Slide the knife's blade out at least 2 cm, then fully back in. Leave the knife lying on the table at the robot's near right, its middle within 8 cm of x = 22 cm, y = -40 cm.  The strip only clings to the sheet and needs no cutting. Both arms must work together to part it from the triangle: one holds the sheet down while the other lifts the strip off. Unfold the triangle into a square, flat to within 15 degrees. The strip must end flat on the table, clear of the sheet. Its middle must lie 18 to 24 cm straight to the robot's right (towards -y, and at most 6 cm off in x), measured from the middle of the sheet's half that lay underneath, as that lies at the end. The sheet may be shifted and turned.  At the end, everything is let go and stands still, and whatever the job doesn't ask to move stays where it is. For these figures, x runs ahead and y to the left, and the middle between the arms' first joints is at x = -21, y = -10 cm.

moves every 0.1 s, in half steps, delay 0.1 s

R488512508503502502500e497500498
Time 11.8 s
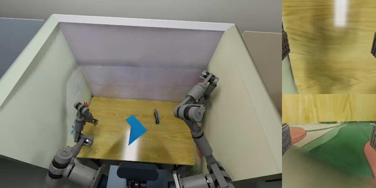C556 R604743380499600502509499600081e551660330 L401798372499600501600501491083e393777336

R457546525510510510500e491502495 L496500499
R417580544515522520500e482504488 L496498499
R384600546517532527500e475506483
R379606534519540528500e469506478
R385604516514546527500e470506476
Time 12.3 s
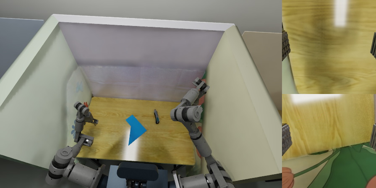C556 R580764392483596521533486593081e547660326 L401798372499600501600501491082e393777336

R404592498507546523500e475506480
R437572483502540517500e481506485
R465544483498524509500e489504491
R492518488498510503500e498502499
R501506496
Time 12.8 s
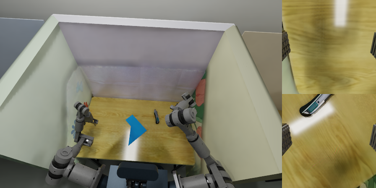C556 R565779390478593530560489579081e542661322 L401798372499600501600501491082e393777336

R504504495
R504504495
R502504497
R502502497
hold
R495506503500504503500e503500502
R478514521505514507500e502502501
R457524538508528512500e498502499
R444532542509540517500e498504499
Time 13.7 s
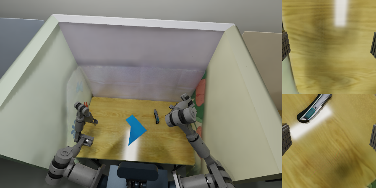C556 R560782395477590537570489570081e542661322 L401798372499600501600501491082e393777336

R439536538509548520500e498504499
R443538526508554522500e498502499
R453540508503554522500e498504499
R464538494499550520500e498504499
R476530488499540514500e500502500
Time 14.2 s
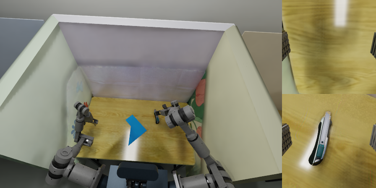C556 R547791402483583553596503527081e541662322 L401798372499600501600501491082e393777336

R486520489497522508500e500502500
R494508495498506503500e500502500
hold
hold
hold
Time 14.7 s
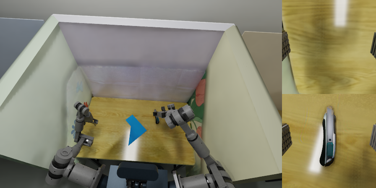C556 R546794400485584553598506517081e541667323 L401798372499600501600501491082e393777336

hold
R499534514500500497500e495530516
R493614535502500491500e488600547
R482678529499500489500e487650558
R482656503496500492500e492626539
R492576491e496560515
R501518493
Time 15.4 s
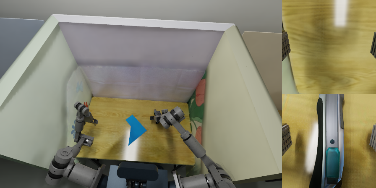C556 R542825405491585552599500517081e539687331 L401798372499600501600501491082e393777336

hold
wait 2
R499498502e502496501
R500494503e495498496
R500494503e491500493
Re495500496
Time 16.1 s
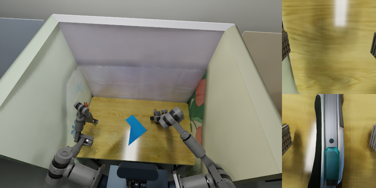C556 R543824405491585552599500517081e538688331 L401798372499600501600501491082e393777336

hold
hold
hold
hold
R500500500500502500460
R500500500500500500460
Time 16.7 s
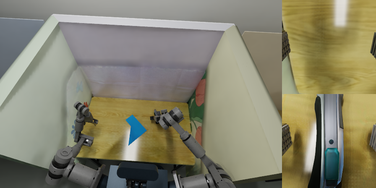C556 R543824405492585552599500516073e538688331 L401798372499600501600501491082e393777336

R500500500500500500460
R500500500500500500460
R498500499499500502467
R500500500500500500469
R500500500500500500469
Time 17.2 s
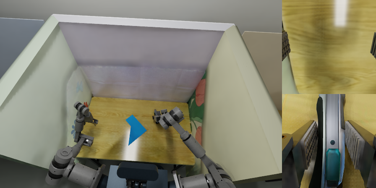C556 R543824405491585552599500517031e538687331 L401798372499600501600501491082e393777336

R500500500500500500469
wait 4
R512492494500510500490e503486500
R539470477497532500490e503460490
R563446456499554502490e499434476
R577434436500560500490e499422466
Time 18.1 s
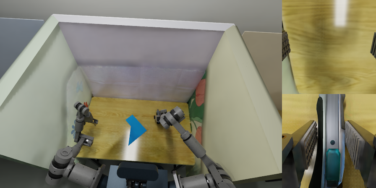C556 R551817401503585553600500493031e538681328 L401798372499600501600501491082e393777336

R570436431500554500490e500428464
R546458449501534498490e498454473
R514482483503512500490e496484486
R501494498
hold
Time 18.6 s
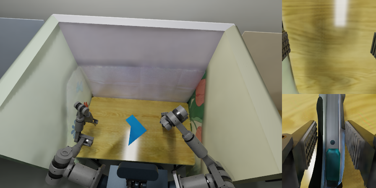C556 R562809389518585550594500466031e538670323 L401798372499600501600501491082e393777336

hold
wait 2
R512510494500510500490e505504509
R540532478499532502490e503524515
R566556453499552502490e497544520
R581566434500562500490e492556519
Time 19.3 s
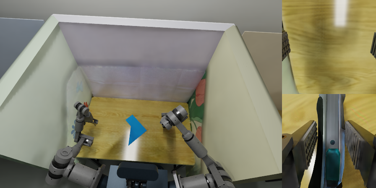C556 R569814386528585545584502445031e538674325 L401798372499600501600501491082e393777336

R573562428498556499490e493554518
R547540448498536499490e497536510
R517516478498512499490e499514504
R504504495
hold
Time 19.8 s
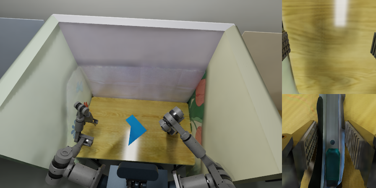C556 R580823374540585534565500424031e537682328 L401798372499600501600501491082e393777336

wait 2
R500500500500500500531 L500502500500500500488
R499500502500500500531 L500500500500500500488
R500500500500500500529 L500500500500500500491
R500500500500500500512
hold
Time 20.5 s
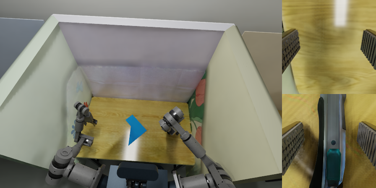C556 R580823375540585534565500424060e537682328 L401798372499600501600501491068e393777336

hold
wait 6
R494498501499500502500e508494503
R483492505495502506500e524478514
R468484508491504511500e543462524
R458480510490504513500e553458527
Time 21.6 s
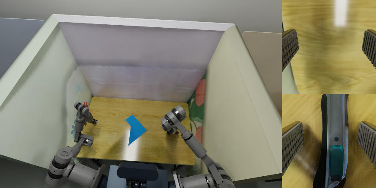C556 R577822375538588530565499424060e541679330 L401798372499600501600501491068e393777336

R460480512492502514500e553462524
R473484509494502511500e536474516
R489492504e513488506
hold
hold
